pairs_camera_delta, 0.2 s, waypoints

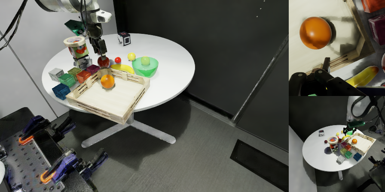R -225 -203 736, 2 73 68, -60 -54 59, 88. Camera 490, -1 -73 -68

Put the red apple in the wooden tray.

position x=+3 y=-17 z=+23 rotation rx=-0.3 ry=-10.7 rz=-9.8
